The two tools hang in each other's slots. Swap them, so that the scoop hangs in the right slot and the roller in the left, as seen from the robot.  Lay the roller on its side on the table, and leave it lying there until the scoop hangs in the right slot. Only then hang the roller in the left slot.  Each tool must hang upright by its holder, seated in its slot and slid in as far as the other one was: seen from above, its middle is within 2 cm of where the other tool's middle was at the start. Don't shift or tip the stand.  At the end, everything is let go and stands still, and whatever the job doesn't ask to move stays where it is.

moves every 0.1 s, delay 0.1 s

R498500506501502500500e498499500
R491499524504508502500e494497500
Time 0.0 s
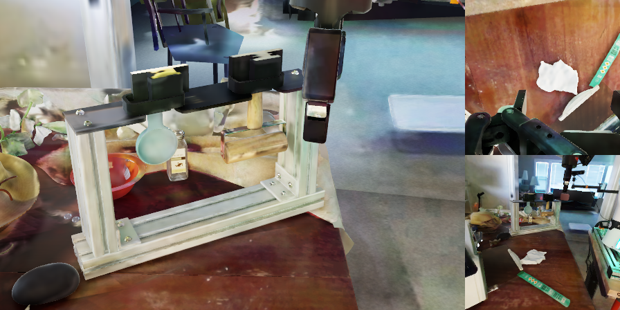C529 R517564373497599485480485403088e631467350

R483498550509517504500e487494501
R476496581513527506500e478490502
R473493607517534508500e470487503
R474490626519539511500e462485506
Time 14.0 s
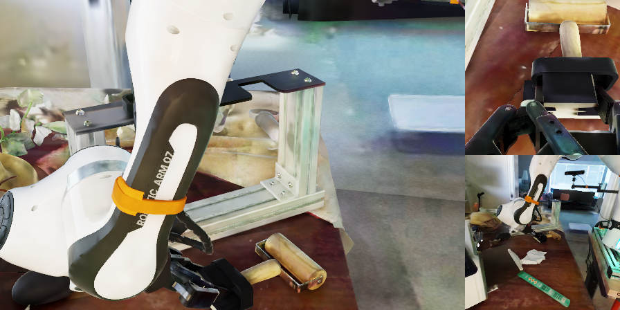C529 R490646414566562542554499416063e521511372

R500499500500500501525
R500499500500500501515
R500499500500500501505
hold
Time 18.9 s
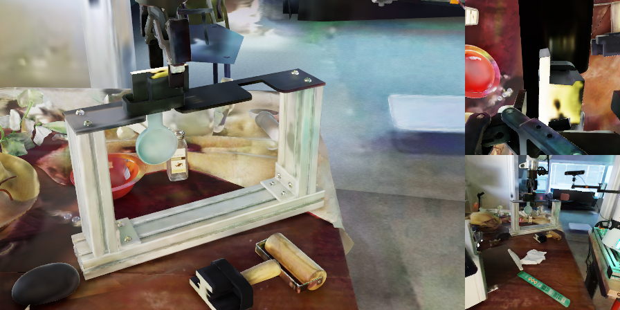C529 R471578448501600501542501409088e561470381

R492505504
R492505504
R493505504
R493503503
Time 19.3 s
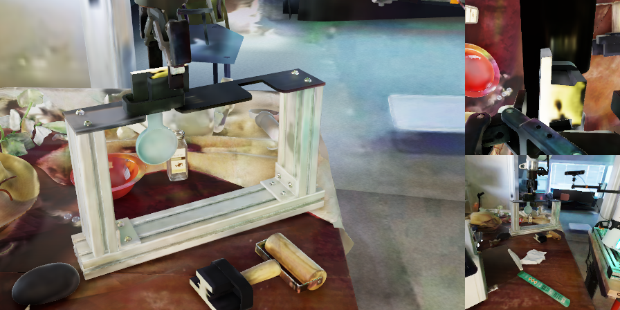C529 R471579449501600501544500410088e560470381

R494501502
R496500501
R498499499
R500499498
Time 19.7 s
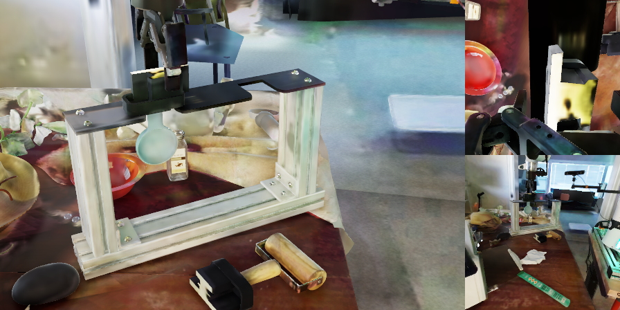C529 R469580450500600501545501410088e559471382

R502498498
R503499498
R503499499
R503499498
R503499498
R503499498
R502499498
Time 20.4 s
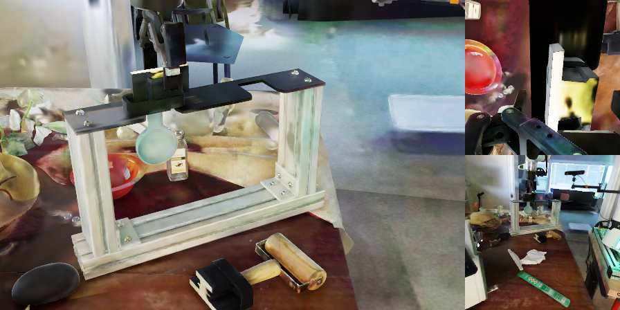C529 R469580450500600501545500411088e559471383

R502499499
R501498499
R501498499
R501498499500501500460
R501498499500501500460
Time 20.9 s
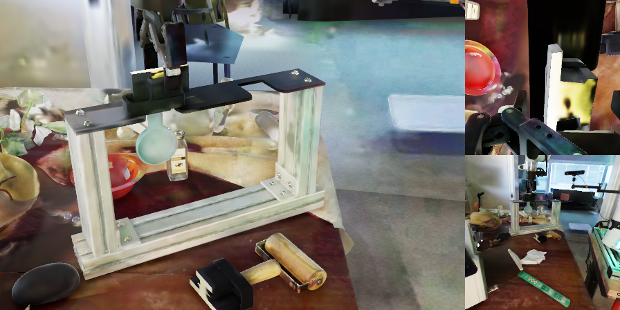C529 R469580450501600500545500411085e559471382

R501499499500501500460
R501500500500501500460
R501500500500501500460
R501501500500501500460
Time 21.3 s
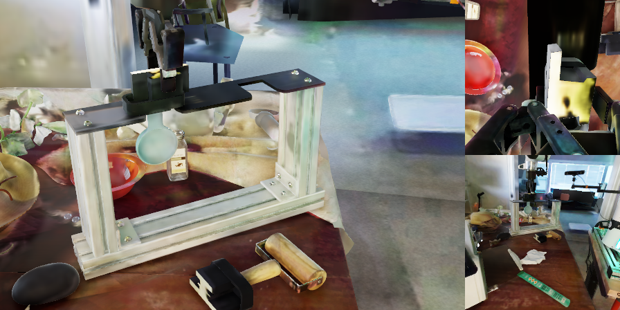C529 R469580450501600500545500411047e559471382

R501501499500500500460
R500501500500500500460
R500501500500500500460
hold
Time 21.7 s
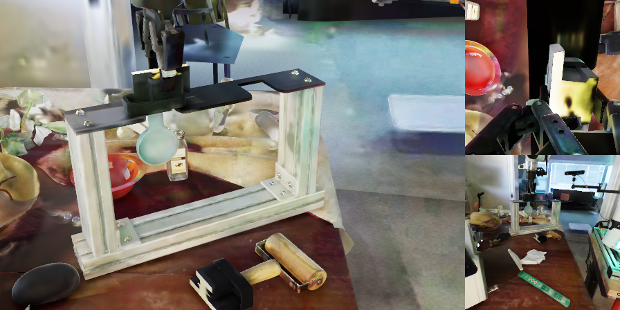C529 R469580450501600500544500410047e560471382

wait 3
R504494497
R507488494
R513487483
R518488473
R522490465
R525493461
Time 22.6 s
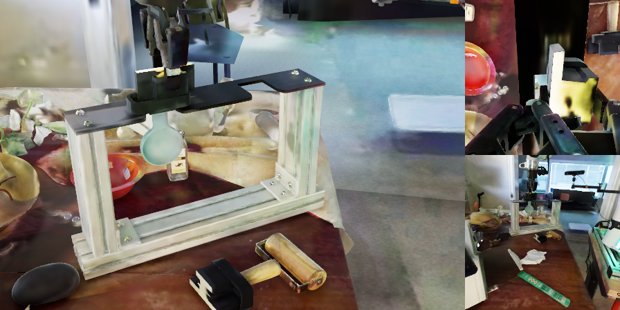C529 R473578444501600499544499410047e563468379

R527494462
R528495464
R534496482
R540496498503500502490
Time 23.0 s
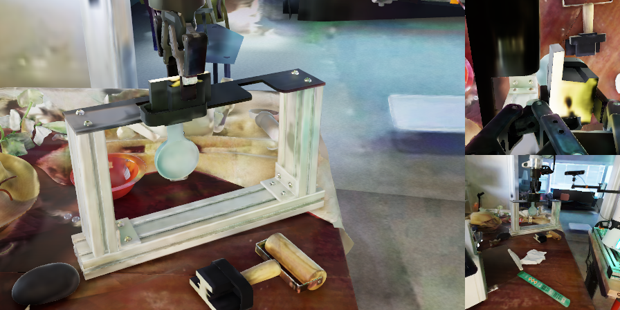C529 R480577433502600498544497410047e571464374

R540496510503500502490
R541496522503499502490
R542495528503498502490
R542495532503497502490
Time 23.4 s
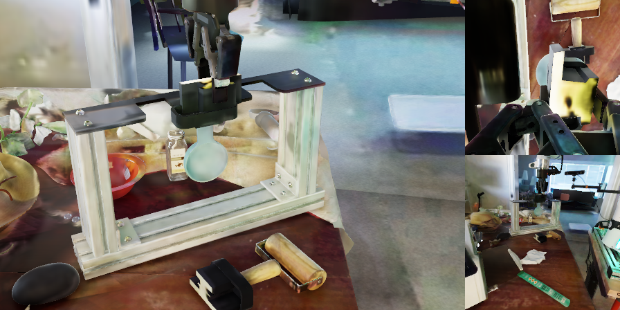C529 R492577435502600497542497409047e578461371

R529495525503497502490
R529495525503496502490
R530496525503496501490
R533496527503496501490
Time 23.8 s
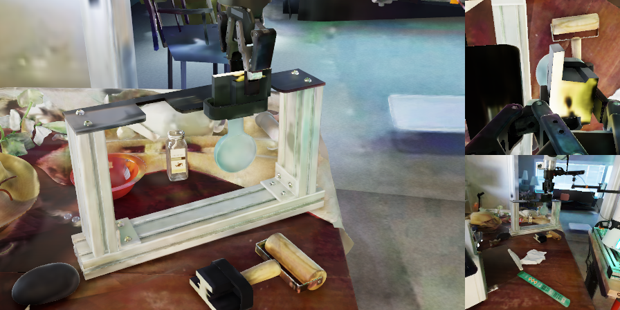C529 R502577441502600497542497409047e582460370

R527496525503497501490
R524495523503497502490
R520495521504496502490
R518495519504496501490
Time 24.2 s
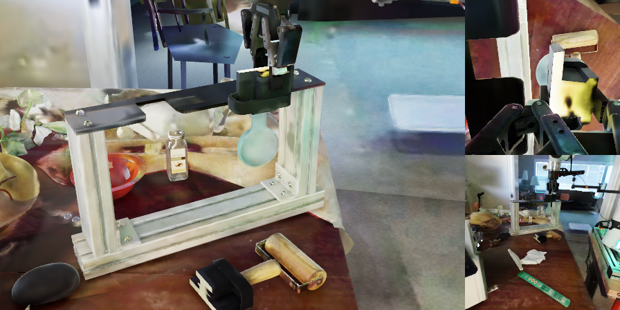C529 R511577446502600497542497409047e584460369

R517495518504496501490
R514495516503497501490
R512495515503497501490
R510495515503497501490
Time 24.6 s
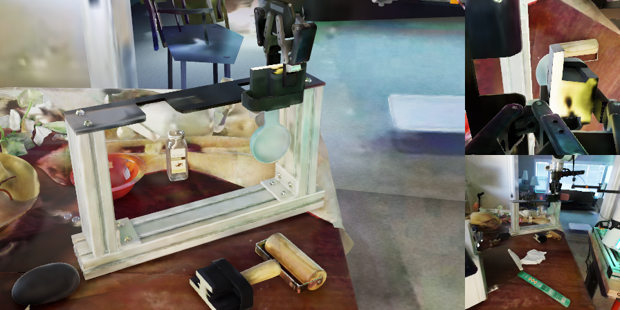C529 R515577449502600497542497409047e586460369

R509495514503496501490
R509495514503496501490
R509495514503497501490
R507495512503497501490
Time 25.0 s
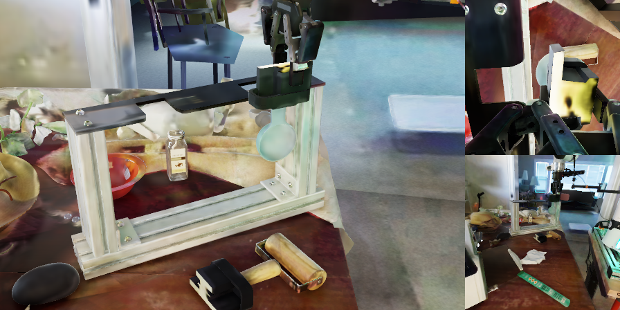C529 R518577450502600497542497409047e587460369

R505495510503497501490
R503495509503497501490
R502495508503497501490
R501495508504497501490
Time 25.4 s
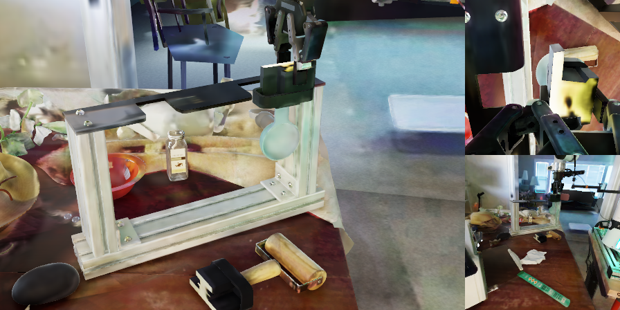C529 R519577451501600497542497409047e587460369

R501495509504497501490
R501495507503497501490
R501497504
R500499502
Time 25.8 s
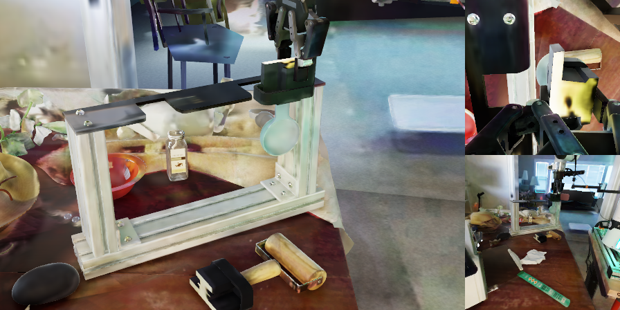C529 R519576453501600500544500410047e588460369

hold
hold
R498501499
hold
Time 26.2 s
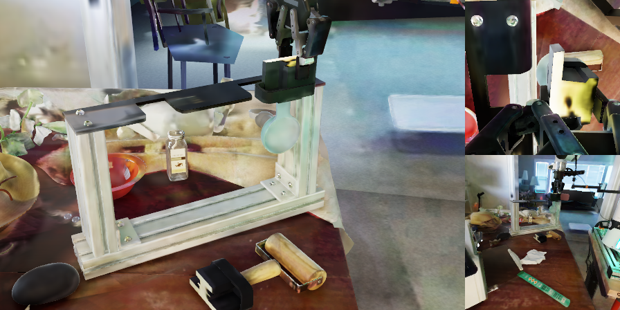C529 R519576453501600500545500411047e588459369

hold
hold
hold
hold
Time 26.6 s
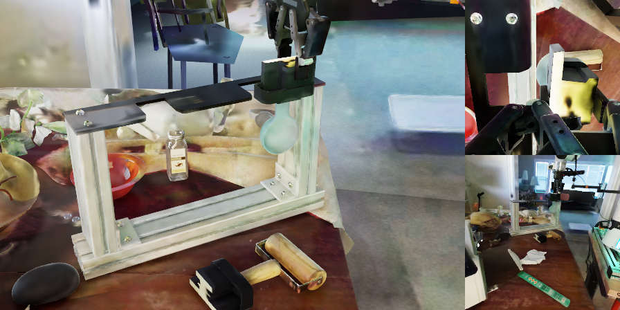C529 R519576453500600500545500411047e587460369

R493500511
R487500521500499500490
R482500529
R479502534
R477504534
R478505530
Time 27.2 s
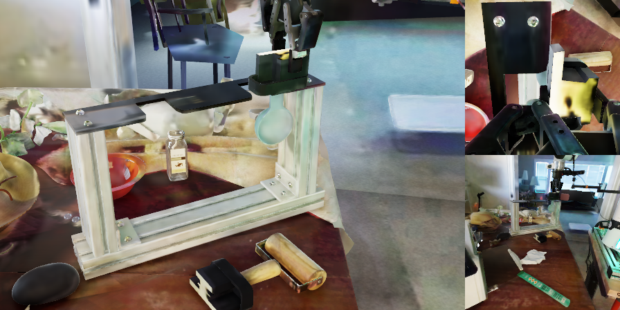C529 R516575461500600503546502411047e584461372

R481505524497500499490
R483505520496500499490
R486505516496500500490
R488505513496500500490
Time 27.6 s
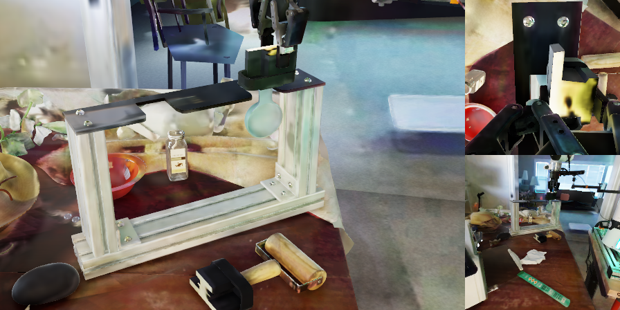C529 R512576467500600503546503411047e579462377

R490505511496500500490
R492507507496500500490
R494510505496500500490
R495512503496500499490
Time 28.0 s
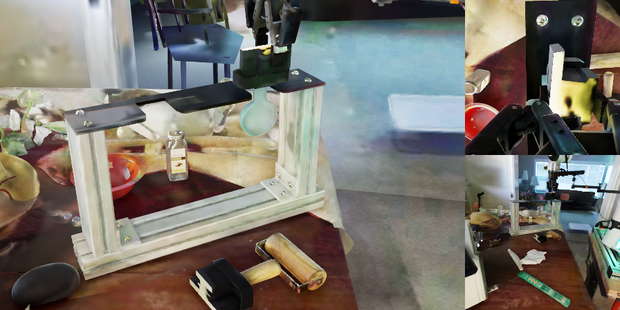C529 R511577469500600503546502411047e576463379

R496510502497500500490
R496507502497500500490
R495505503
R495503503
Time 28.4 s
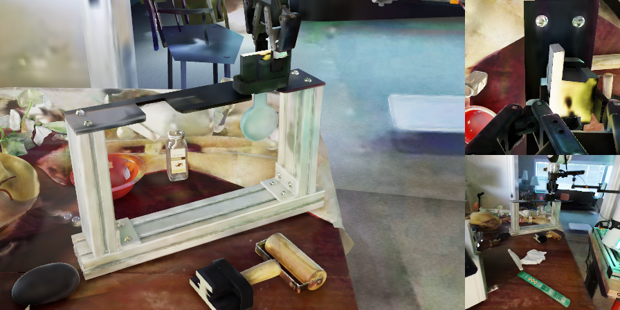C529 R511579469501600502546501411047e575464380

R495503503
R495503502
R496503502
R498502502
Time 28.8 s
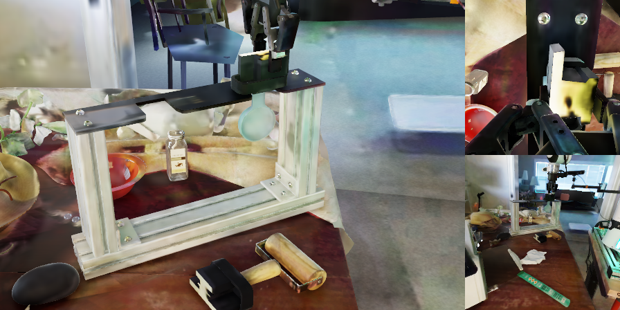C529 R510579470500600501546501411047e575464380

hold
hold
hold
R500501497
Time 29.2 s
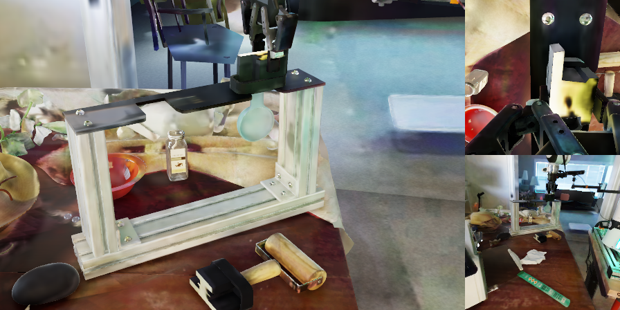C529 R510579471500600500546500411047e574465381

R500501497
R500501497
R500501497
R500501498
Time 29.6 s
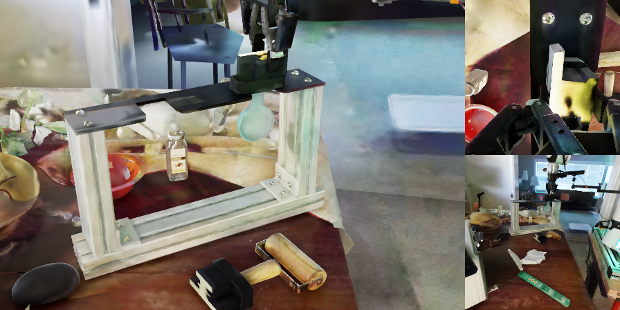C529 R510579471500600500546500411047e574465382

R501501498
R501501498
R501501498
R501501498500501500540
R501501498500501500540
R501501498500501500540
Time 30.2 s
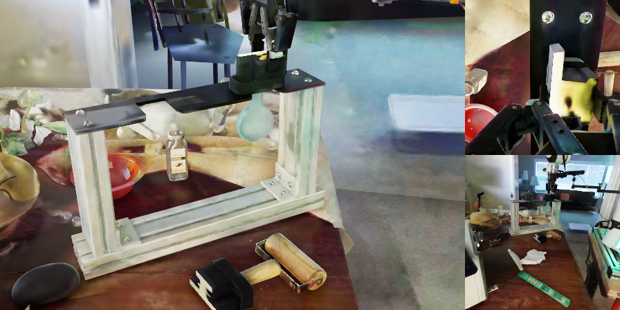C529 R510580470500600500546499411054e574465382

R501499500500501500533
R501498501501501500524
R500497502501501500514
R500497502
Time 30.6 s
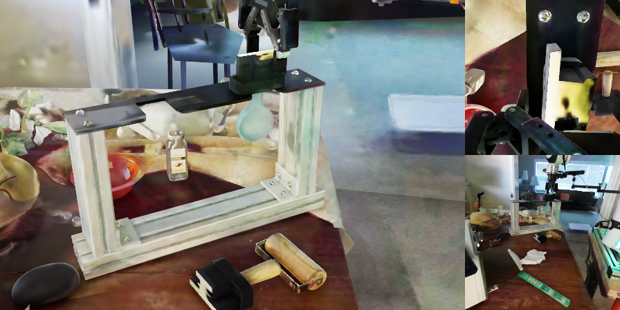C529 R510580470501600499546499411088e574465381

R500497502
R500497502
R500497502
R500498502
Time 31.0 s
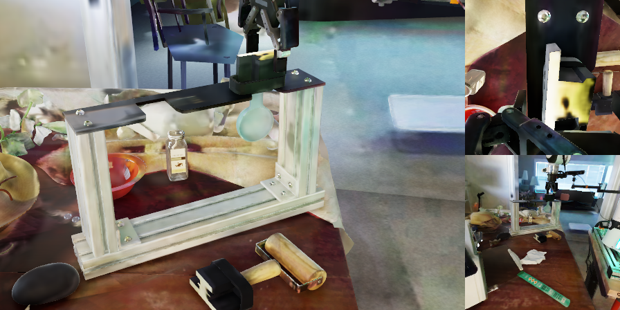C529 R510580470501600499545499411088e574465381

R501498502
R501499502
hold
R501484501
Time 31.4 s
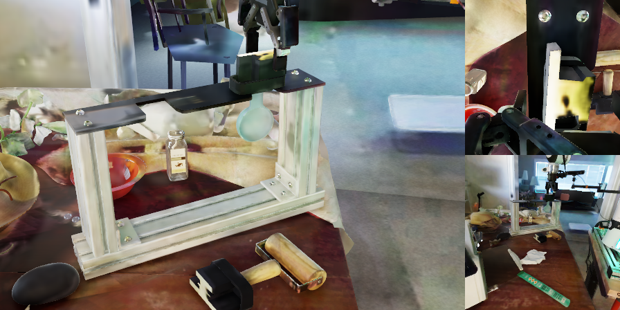C529 R510579470500600500545500411088e574465381

R501468501
R504459489
R508457476500500498500
R512471462500499497500
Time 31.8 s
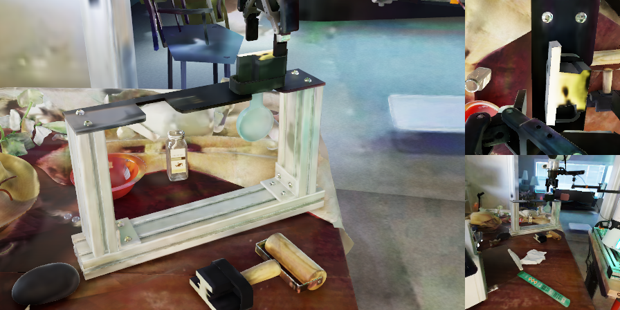C529 R510570470501600501545501411088e577463378

R513487450500499497500
R515500443501499496500
R513506454500499497500
R514507454501499497500
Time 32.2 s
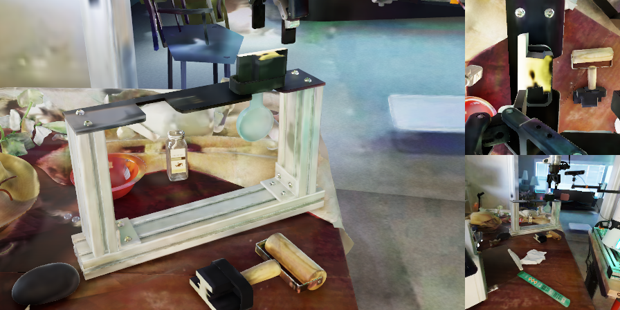C529 R513566458504600502545500411088e584460371

R514507454
R514508450502499498500
R510506460
R505511460503499498500
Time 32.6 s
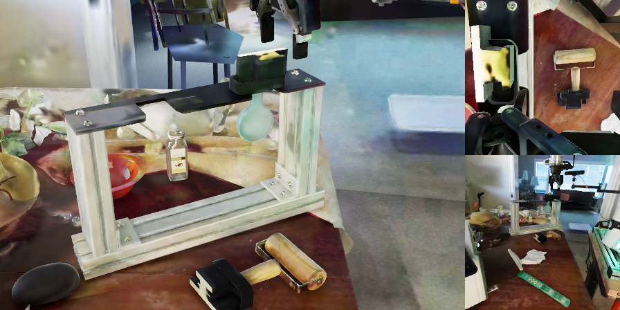C529 R516568446508600503546499411088e590459365

R501517460503499497500
R499523457503498496500
R492531460505498494500
R487536466506497493500
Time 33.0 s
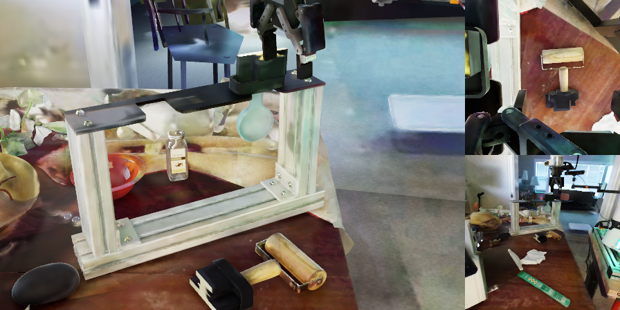C529 R515573435512599506547499412088e591459362

R482539471507497491500
R485531481504498493500
R482534485504499493500
R479537488504499493500
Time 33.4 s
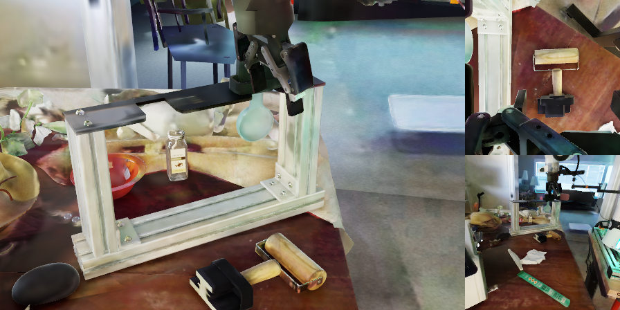C529 R512582428520597512549501413088e586459363

R475541487505498492500
R477533489503498494500
R475535488503499493500
R474537488503499492500
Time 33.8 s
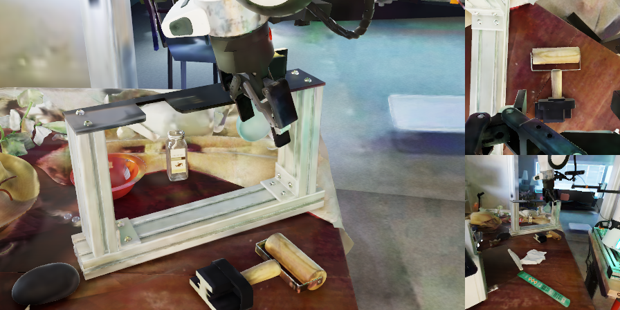C529 R507591424527595517550501413088e578461367

R472541487504499491500
R477534489503499493500
R477536488503499492500
R477537487504499491500
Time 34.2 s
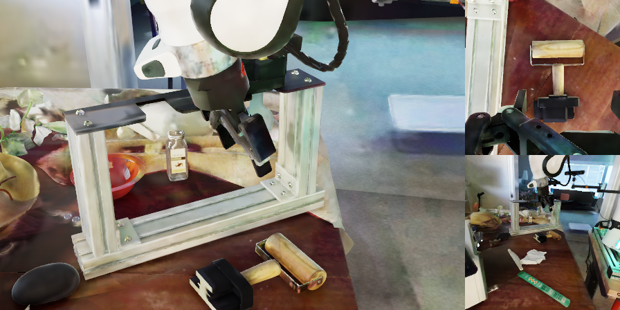C529 R501600421532593520551501414088e567465371

R475540485505499489500
R480532487504499491500
R479535487504499490500
R478537488504499490500
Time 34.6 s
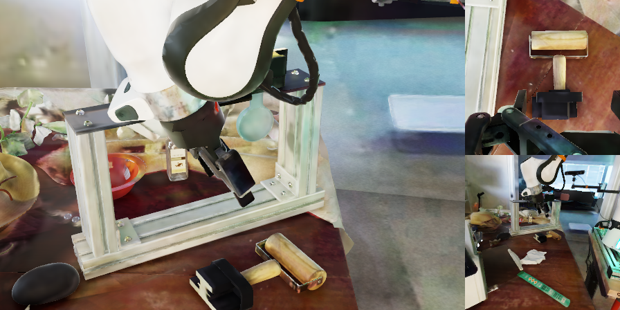C529 R496609417538589525553501415088e556470374

R477538487505499490500
R480533488504499491500
R482531489504499491500
R485528491503500492500
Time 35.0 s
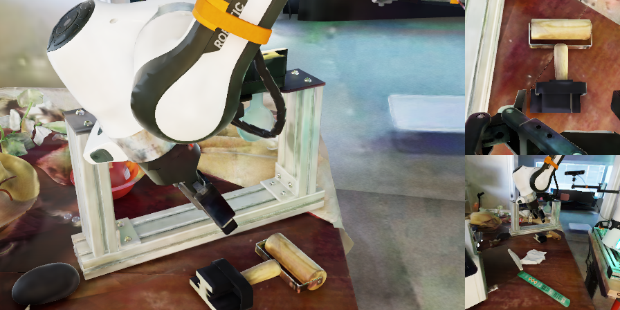C529 R490618413544585529554501416088e546477375

R487524492503500493500
R488522493503500493500
R490519494503499494500
R492517494502499495500
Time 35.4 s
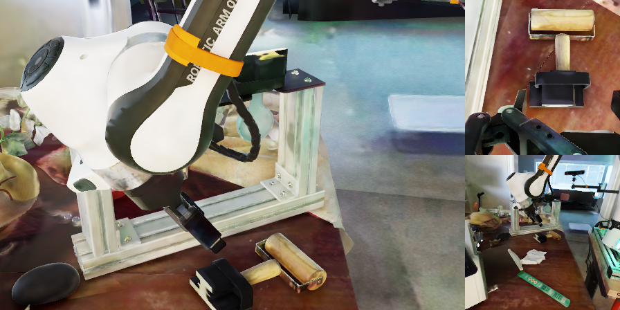C529 R487623412547582531554500416088e540483375

R494515494502500495500
R495513495502500495500
R495513495502500495500
R495513495502500495500
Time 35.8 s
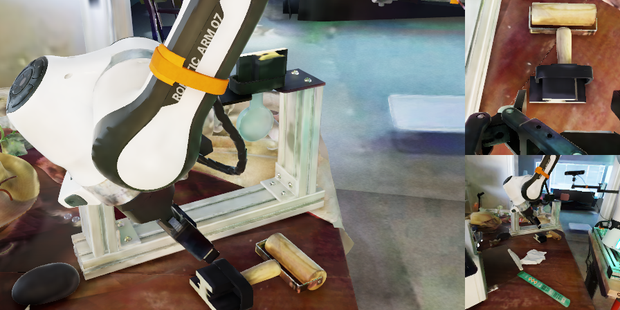C529 R485626411549581532554500416088e537486375

R497511496502500496500
R498509497501500496500
R500507497501500497500
R501505498501500497500
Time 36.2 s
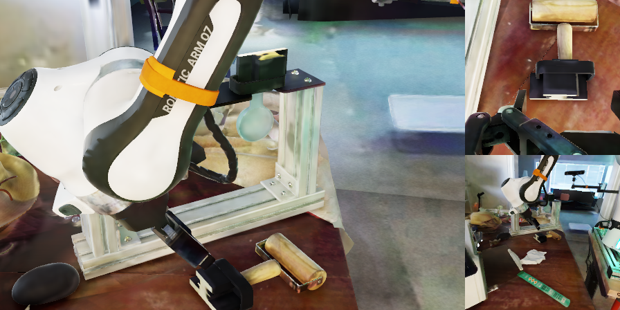C529 R484627410550580532554500416088e535488375

R501505498
R501505498501500497500
R501505498
R500504498
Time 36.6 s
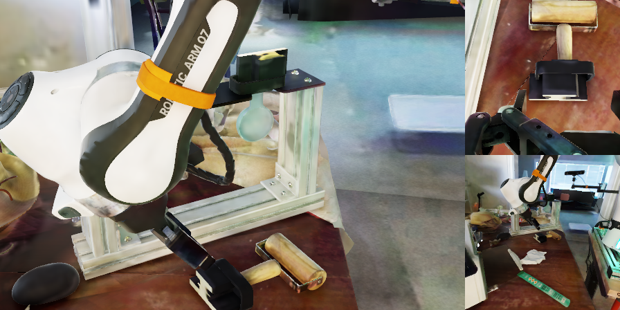C529 R484628410552579533554499416088e534489375

R500502499
hold
hold
R500498501
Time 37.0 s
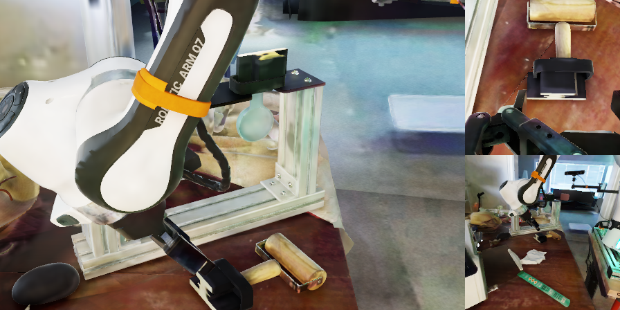C529 R484629409552579533554499416088e533490375

R501499501
hold
R501499501
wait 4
R505513503
R508525505
R511533507
R508531505
R507530504
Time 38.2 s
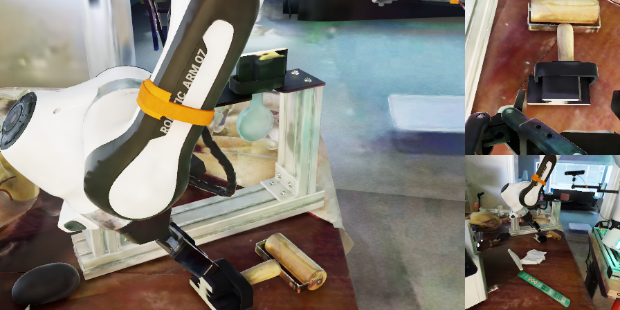C529 R487634412553578533554499416088e532492376

R504526503
R503523503
R503521503
R502519502
